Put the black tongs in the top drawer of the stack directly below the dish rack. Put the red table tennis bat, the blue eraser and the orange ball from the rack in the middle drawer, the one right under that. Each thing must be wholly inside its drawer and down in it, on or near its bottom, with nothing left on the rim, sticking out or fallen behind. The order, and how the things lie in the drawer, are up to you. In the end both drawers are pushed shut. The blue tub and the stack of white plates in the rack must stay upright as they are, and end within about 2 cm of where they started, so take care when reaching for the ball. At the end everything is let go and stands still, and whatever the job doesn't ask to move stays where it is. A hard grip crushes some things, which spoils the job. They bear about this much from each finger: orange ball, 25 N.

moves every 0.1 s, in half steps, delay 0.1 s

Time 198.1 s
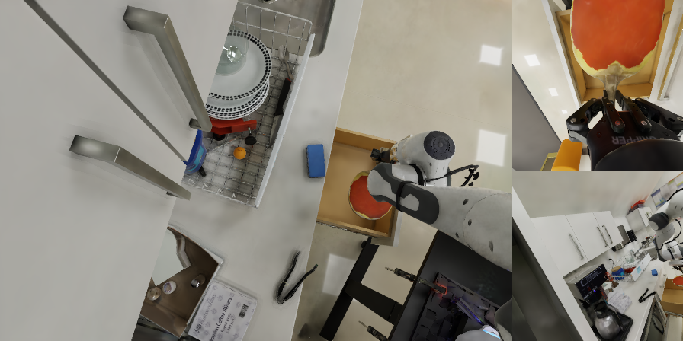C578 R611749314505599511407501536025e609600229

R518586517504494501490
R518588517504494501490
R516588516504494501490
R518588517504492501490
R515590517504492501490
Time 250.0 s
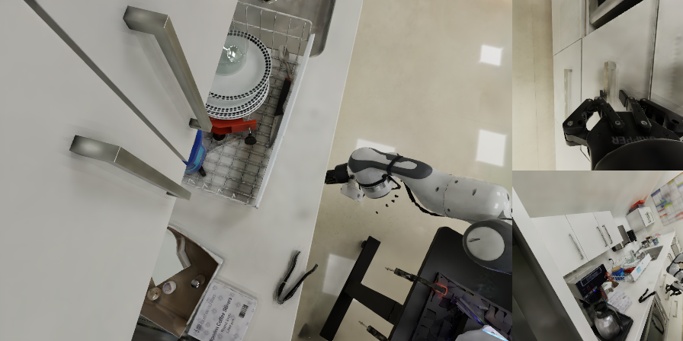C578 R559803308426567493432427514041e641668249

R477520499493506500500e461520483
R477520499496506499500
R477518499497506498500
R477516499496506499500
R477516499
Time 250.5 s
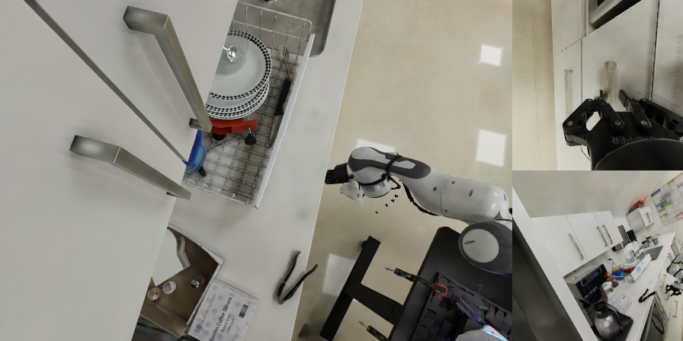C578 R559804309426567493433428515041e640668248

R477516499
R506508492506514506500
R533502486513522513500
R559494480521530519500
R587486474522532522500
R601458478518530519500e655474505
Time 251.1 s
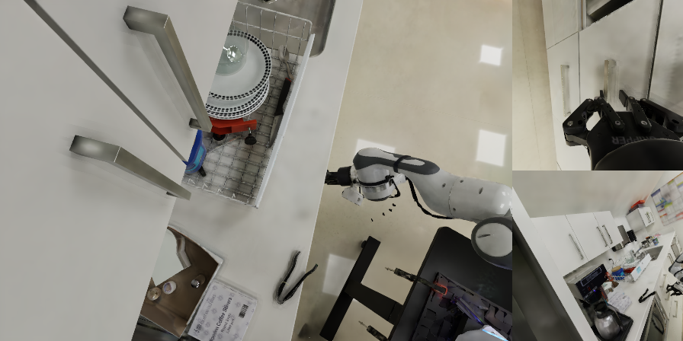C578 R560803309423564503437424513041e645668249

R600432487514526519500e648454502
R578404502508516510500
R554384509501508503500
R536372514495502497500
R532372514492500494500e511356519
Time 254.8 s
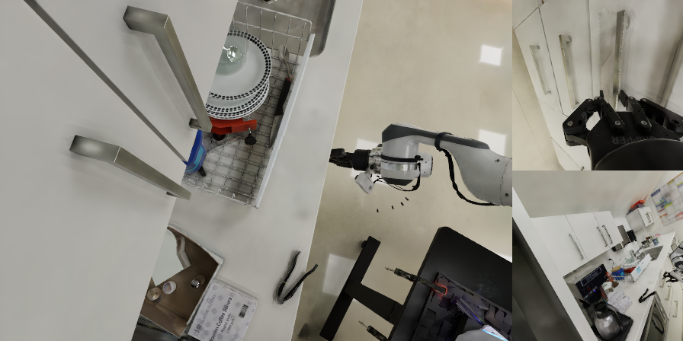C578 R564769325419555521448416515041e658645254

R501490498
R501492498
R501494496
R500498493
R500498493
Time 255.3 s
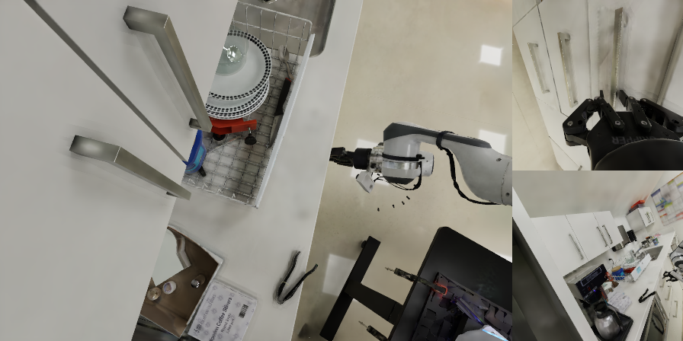C578 R564768326419554521448416514041e657644254

R501500491
R501500491
R500500493
R502500494
R502500497
hold
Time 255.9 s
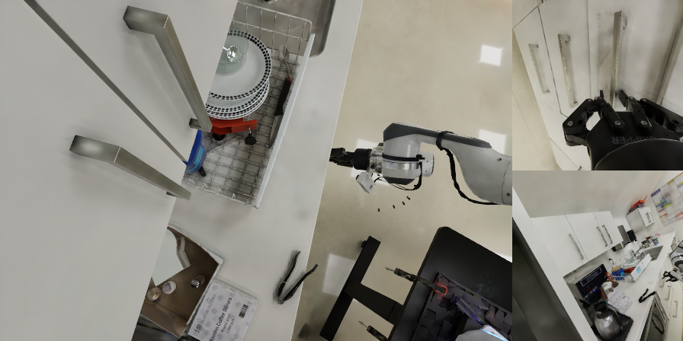C578 R564767325418554521448416514041e657643254

hold
hold
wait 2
R503500502500500500460
R503500502500500500460
R503500502500500500461
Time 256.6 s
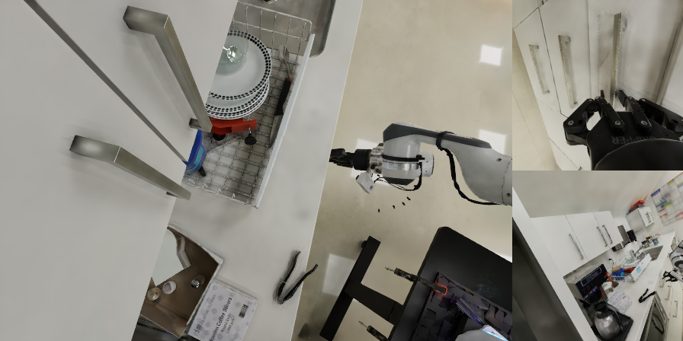C578 R563767325418554521448416514039e657643254

R503500502500500500472
R504504501499500497482
R504506501499500497483
R504506501499500497483
R504506501
R504506501
R504506501
R504506501
R533506493
R562504486
R591504479
R612504473
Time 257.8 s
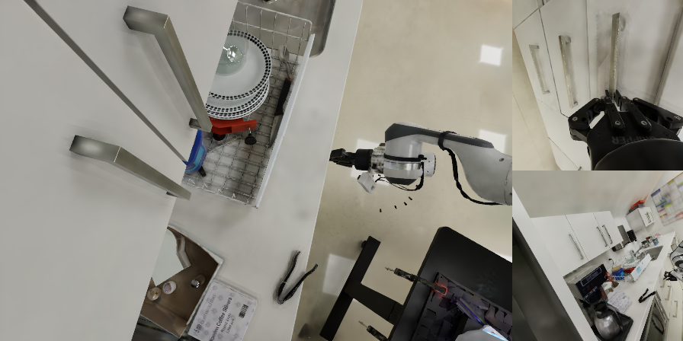C578 R565767324418554520448416514017e660642254

R621504470
R623502471
R620502472
R614502473
R609502474
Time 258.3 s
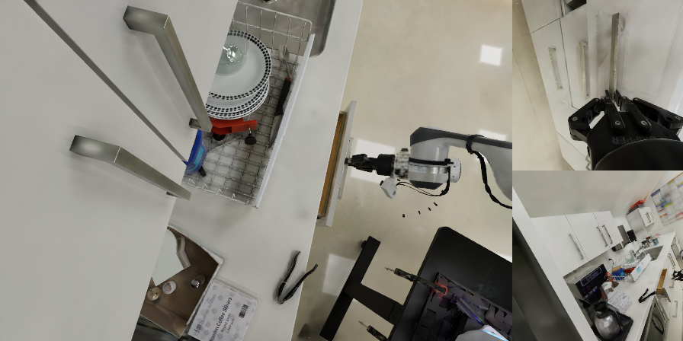C578 R582767320418554520448416514017e671637252

R606500475
R606500475
R606500475
R606500475
R603498475
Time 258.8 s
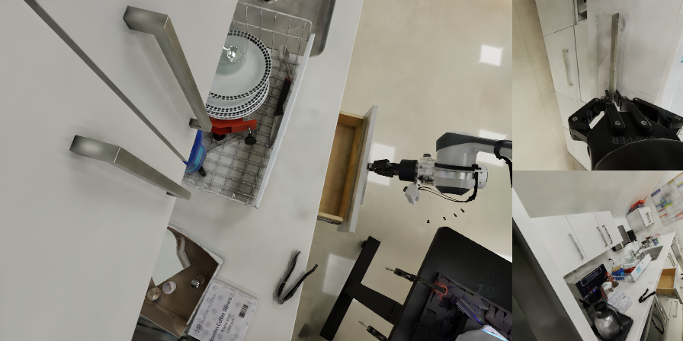C578 R603767314418554520448416514017e682632249

R600498476
R572498483
R563498484
R554498488
R548496489
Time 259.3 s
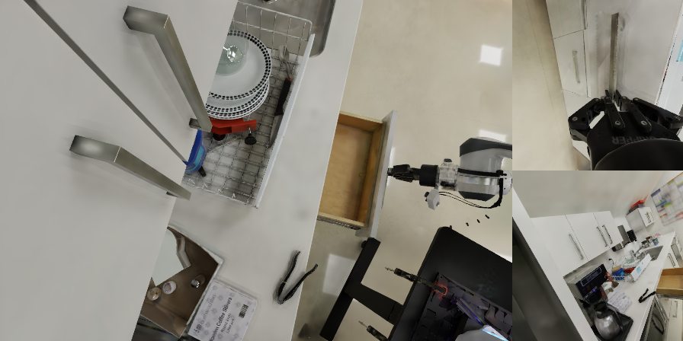C578 R619767310419555520447416515017e689628245

R543496490
R539496492
R533496493
R525496495
R519496496e498492499
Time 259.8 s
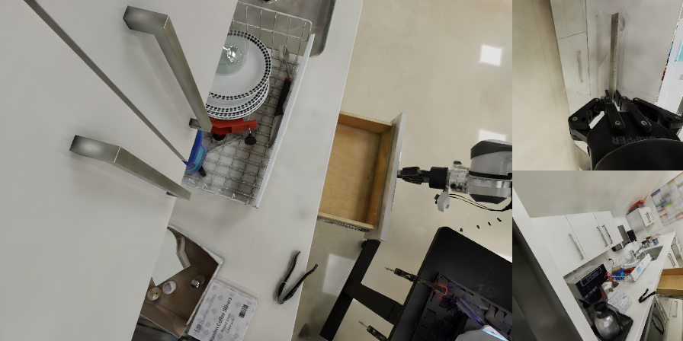C578 R626767308419555521447416515017e692627243

R517496497
R517496497
R516496498
R510496499
R504496501
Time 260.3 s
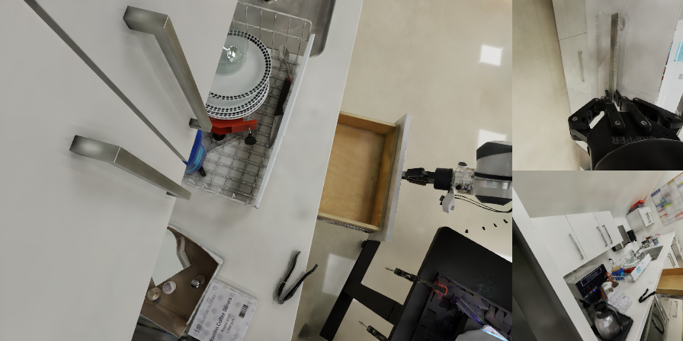C578 R630767307419555520447416515017e692626243

R502496501
R499496502
R499496502
R498496503
R496496502
R496496502
R495496504
R495496504
R500494500503498502525
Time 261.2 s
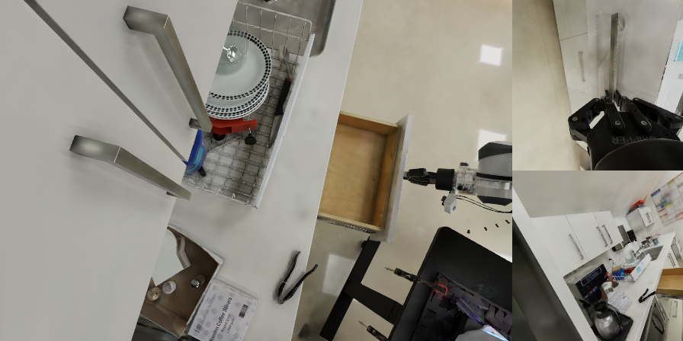C578 R631767307419555520447416515017e693625243

R507492497502500501525
R532462495500500500525
R553430492498502499516
R538390504494504494506
R518362512491508489500
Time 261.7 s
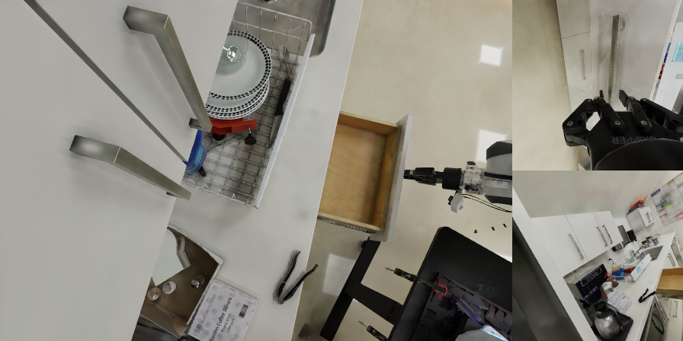C578 R637763308420556521446417512042e692621241

R495346518485508483500
R478342519483510482500
R459350511481510475500
R445360499480512472500
R419384477479514469500
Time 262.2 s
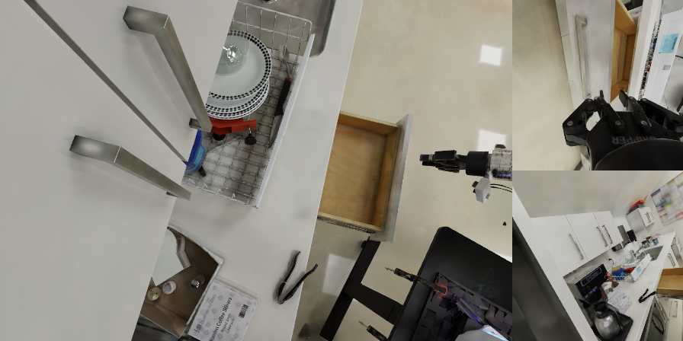C578 R638736315426563522439422517042e684598235

R400404459479516469500
R394436446482516473500
R400462441484514477500
R412480441486514481500
R418488446488514482500e434466473
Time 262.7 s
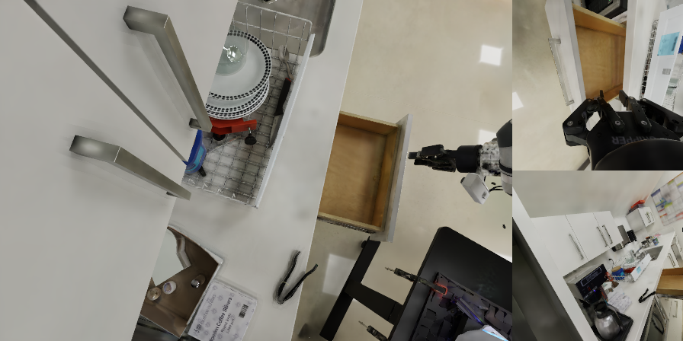C578 R620720310438576519429435526042e667580227

R418492450489514483500e436472477
R416490453491514484500
R414488452491514484500
R412488451491514484500
R413488449491514484500
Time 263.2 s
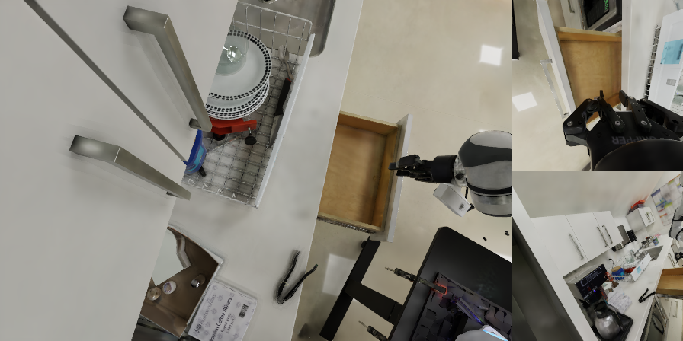C578 R604719301446582517424443531042e655576223

R416488446491516484500
R418488443491514484500
R419490441491514484500
R421490438492512483540
R423490435492512483540
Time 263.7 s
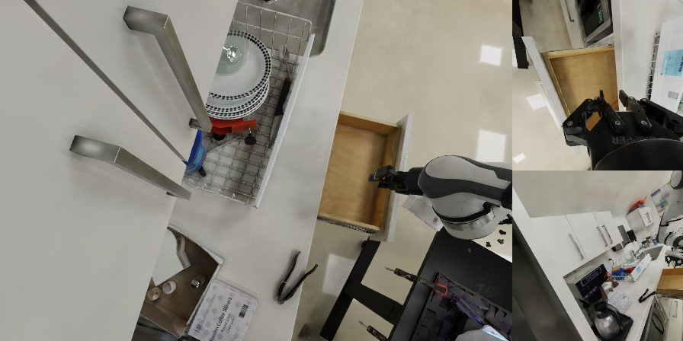C578 R588717292454587515421452538043e645573219

R426492434494512484540
R433492431494512484532
R437494429494512484523
R438494427494512484514
R437494425496512485500
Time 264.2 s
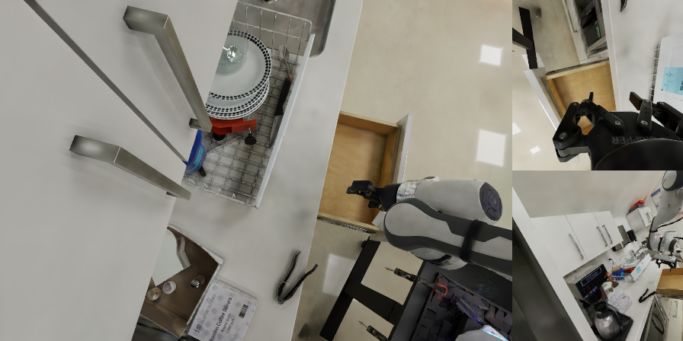C578 R574716280463592512418461542085e636571212

R440494421496512485500
R441496420496512485500
R442498418496512485500
R441498415494512487500
R442498413494512487500
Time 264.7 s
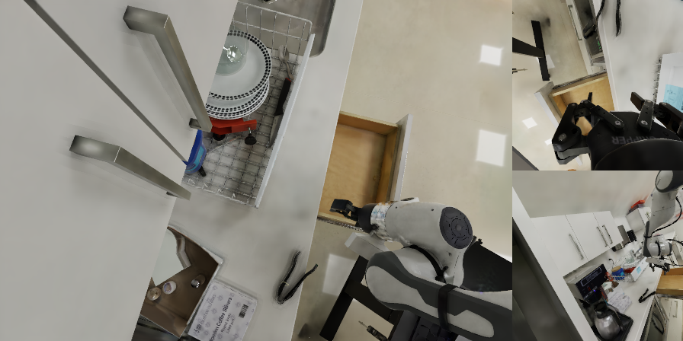C578 R563715266473596510416471547087e627569203

R441500412493510488500
R441500412493510488500
R442500413492510487500
R441502415493510486500
R437500417493510486500
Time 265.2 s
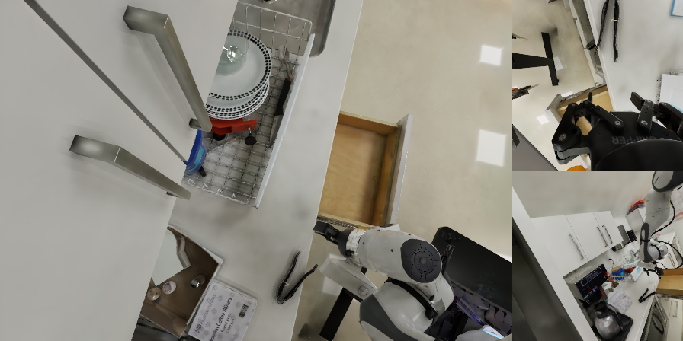C578 R553714250481598508416480551087e622568195

R432500421494510487500
R430500422494508487500
R428502423494508487500
R430506425494508487500
R429518426496508485500
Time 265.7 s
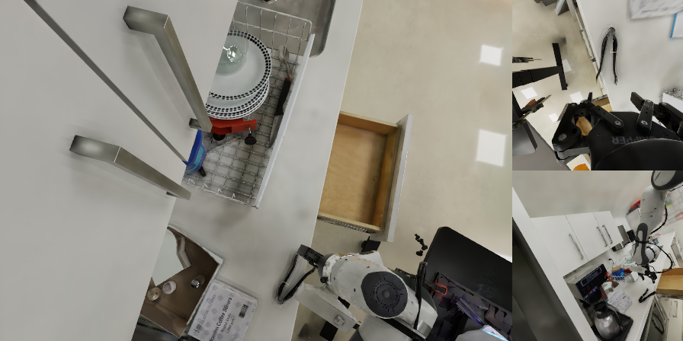C578 R543713234489599503417489555087e619568189

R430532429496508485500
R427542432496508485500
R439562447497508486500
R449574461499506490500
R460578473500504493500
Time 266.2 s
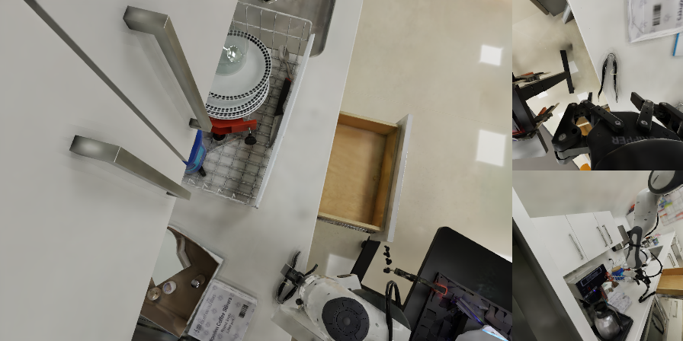C578 R534715222497600500418497558087e614570186

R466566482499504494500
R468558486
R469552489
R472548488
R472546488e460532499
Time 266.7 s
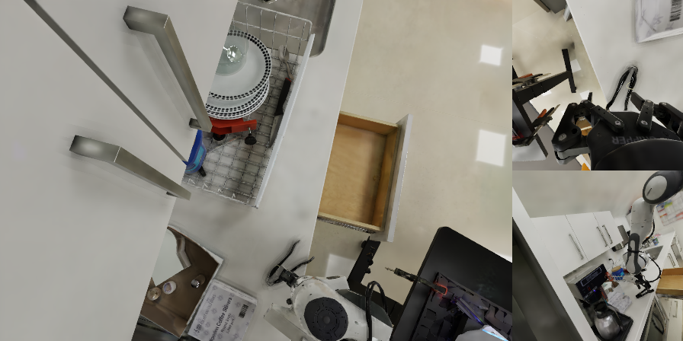C578 R533722221501600500418501558087e607574186

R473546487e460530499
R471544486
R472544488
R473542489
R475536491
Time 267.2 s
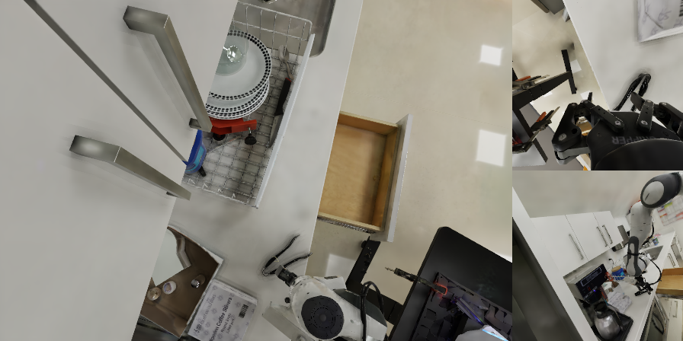C578 R533727220501600500419501559087e604576186

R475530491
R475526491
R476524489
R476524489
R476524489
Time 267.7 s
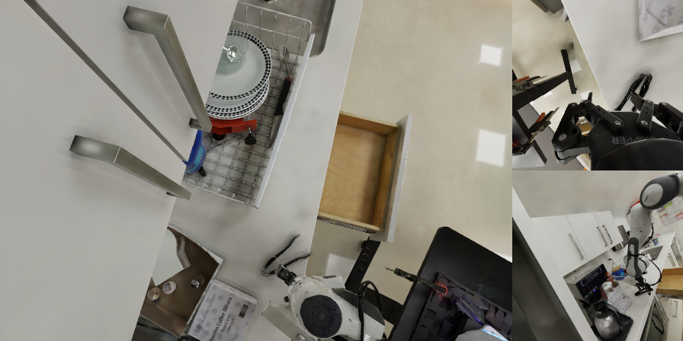C578 R532728221501600500419501559087e602578187

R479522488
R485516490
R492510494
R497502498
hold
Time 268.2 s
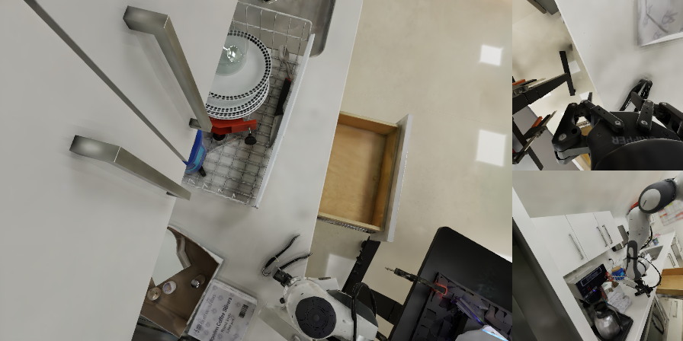C578 R530731219500600500419500559087e600580186

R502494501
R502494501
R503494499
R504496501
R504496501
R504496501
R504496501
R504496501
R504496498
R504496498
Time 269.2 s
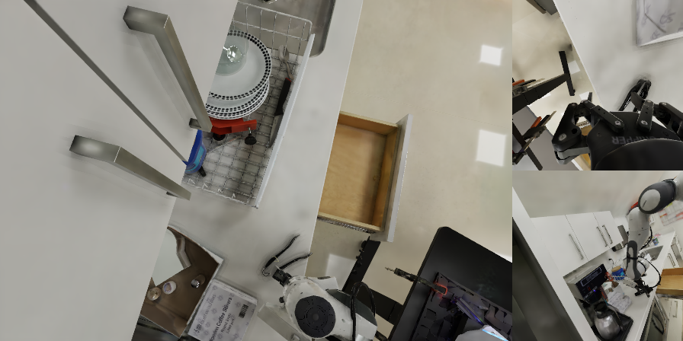C578 R529731220500600500419500559087e600580187

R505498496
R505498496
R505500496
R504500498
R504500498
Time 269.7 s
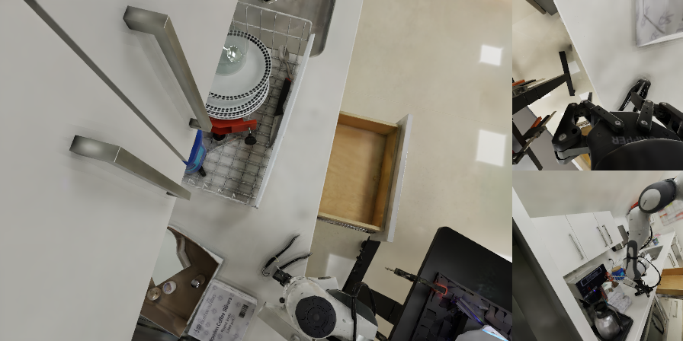C578 R529731219500600500419500559087e600580187

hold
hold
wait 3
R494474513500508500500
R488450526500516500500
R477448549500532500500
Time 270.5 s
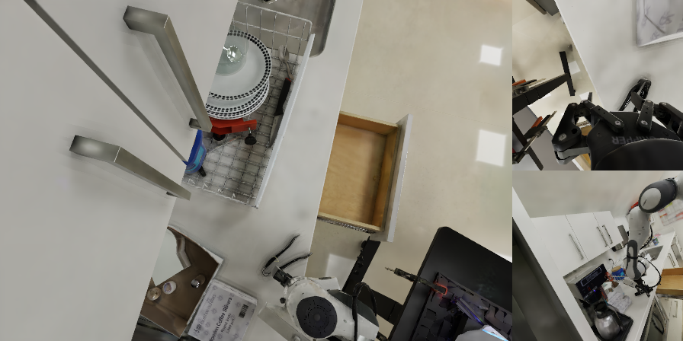C578 R530731219500600500419500559087e600579187

R466456569501544498500
R468476558501538498500
R468500555501536498500
R467516550501536498500
R465526549502534497500
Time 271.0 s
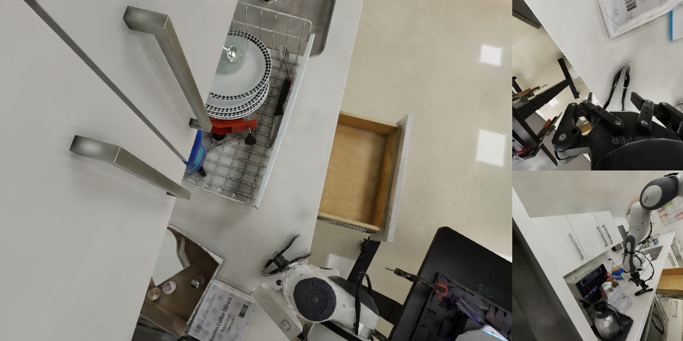C578 R527722228499600499433500574087e603577188

R467530545502528497500
R472536534504520498500
R477538523504512498500
R482540517504508498500
R481538514504506498500
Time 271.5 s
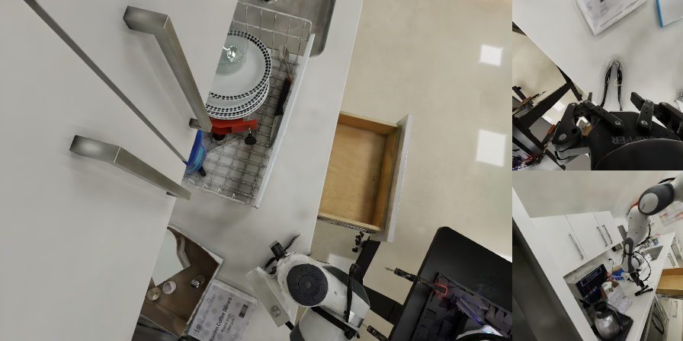C578 R525725233499600499442501582087e600581189

R479536513503506499500
R479536513504506501500
R479534513504506501500
R479530513504506501500
R477524513503504502500
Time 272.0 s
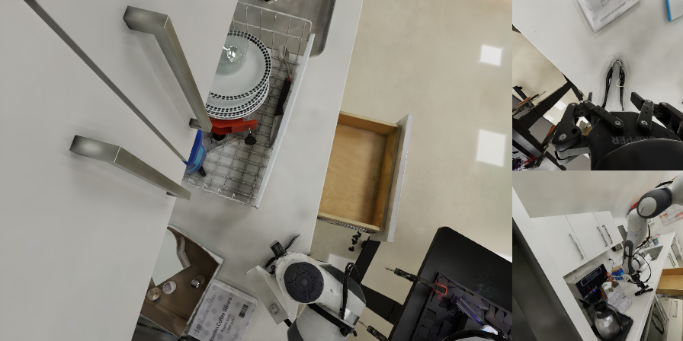C578 R525728233501600498443502582087e598583190

R477520513505504503500
R477518513505504503500
R478518512503504502500
R479518510503504502500
R482516509
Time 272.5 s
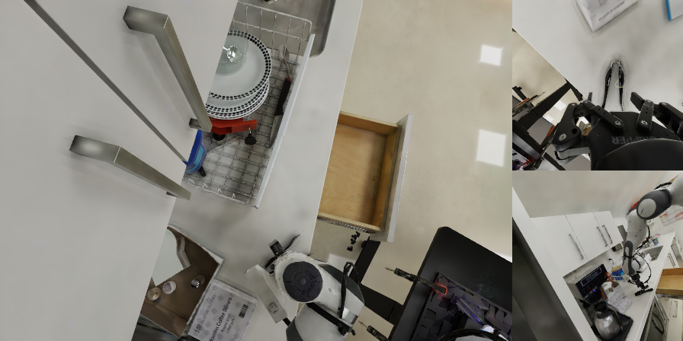C578 R524729233501600499443501582087e597584190

R486514507
R492508504
R497502501
R498496499
R501494498
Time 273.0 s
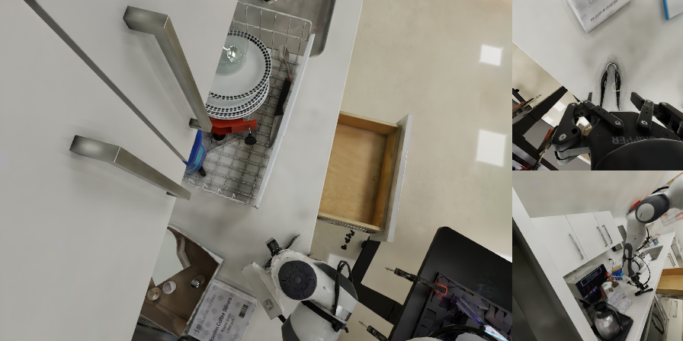C578 R522732235500600500445500583087e594586190

R502494497
R504496498
R505496496
R505496496
R505496496
R505496496
R505496496
R505496496
R505496496
R505496496
R505496496
R504498498
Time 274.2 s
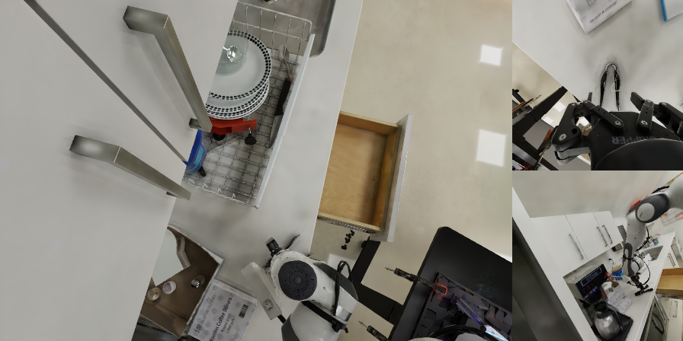C578 R522731235500600500445500583087e595586190

hold
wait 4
R497514498
R492526497500502500500
R492526497
R492524502
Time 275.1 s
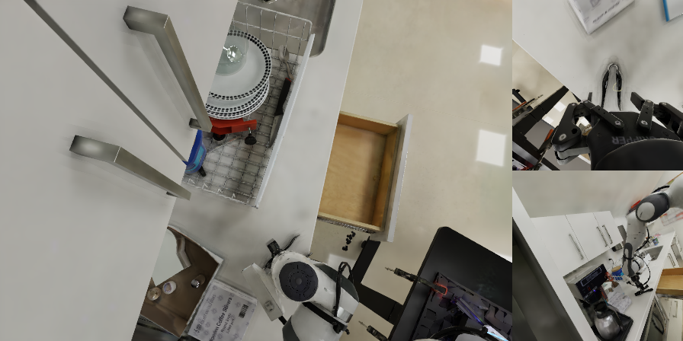C578 R522731234500600499445501583087e595586190

R491520506503502499460
R490518508502502501460
R487514508503502502460
R487510508502500501460
R489506505502500501460
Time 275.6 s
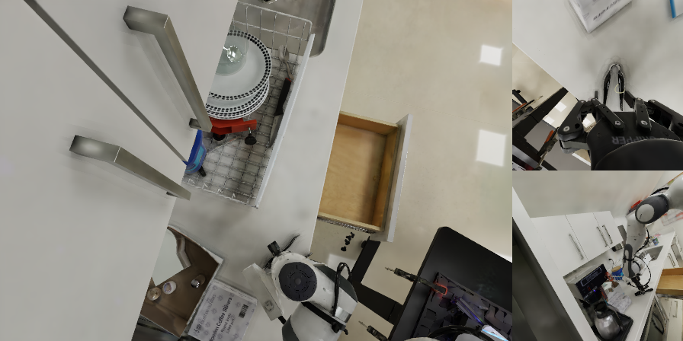C578 R523733233500600499445501584063e594587190

R492502504502500501460
R496500502500500500460
R500500500500500500467
R503502499500500500476
R503502499500500500476
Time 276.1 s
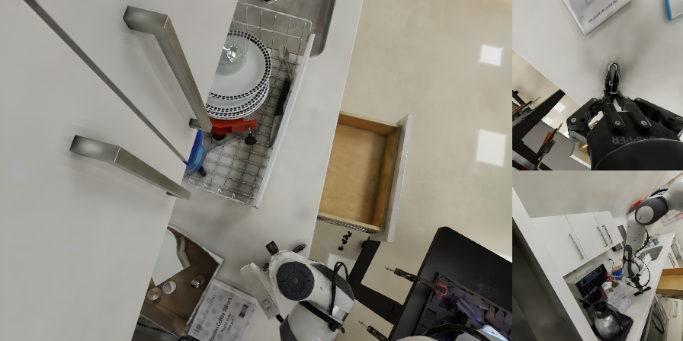C578 R521734234500600500445500584024e593588190

R503502499500500500476
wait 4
R509456508500498500490
R514412519500496500490
R528406545500492500490
R544408563499486497490
R558426572498482496490
R568452579499478494490
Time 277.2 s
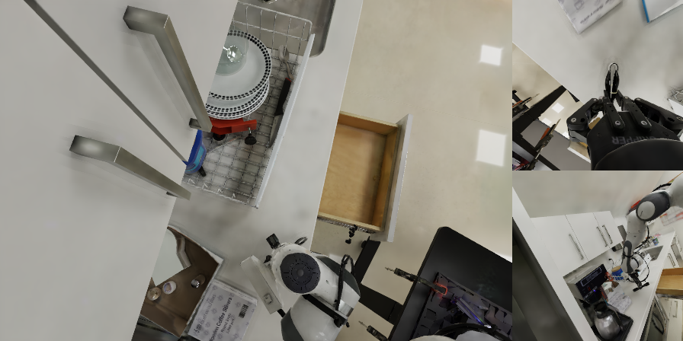C578 R521725241498600501444498583024e597584191

R571468581499478494490
R570478583499476494490
R568480582498476496490
R565478582498476496490
R561478582498476496490
